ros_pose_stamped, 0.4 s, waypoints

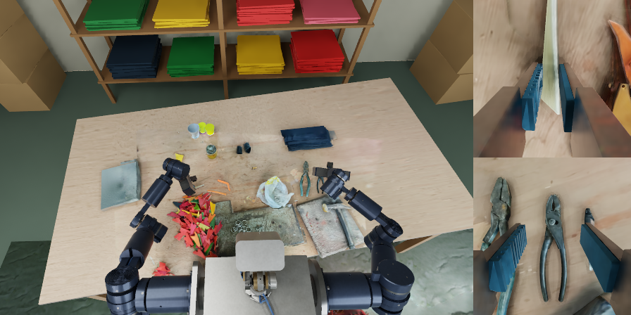R 601 -408 103, 53 -9 -84, -18 -98 -1, 43. L 573 302 14, 9 -21 -97, -92 -40 0, 13. Camera -98 41 1363, 54 1 -84, -2 -100 -2
right_pose: {position: {x: 0.6010, y: -0.4078, z: 0.1027}, orientation: {x: 0.957, y: -0.087, z: 0.278, w: 0.022}}
right_gripper: {position: 0.0429}
left_pose: {position: {x: 0.5734, y: 0.3020, z: 0.0139}, orientation: {x: 0.830, y: -0.546, z: 0.094, w: 0.063}}
left_gripper: {position: 0.0130}

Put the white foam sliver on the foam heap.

right_pose: {position: {x: 0.6013, y: -0.4078, z: 0.1026}, orientation: {x: 0.956, y: -0.087, z: 0.278, w: 0.022}}
right_gripper: {position: 0.0422}
left_pose: {position: {x: 0.5700, y: 0.3002, z: 0.0181}, orientation: {x: 0.822, y: -0.558, z: 0.093, w: 0.064}}
left_gripper: {position: 0.0071}
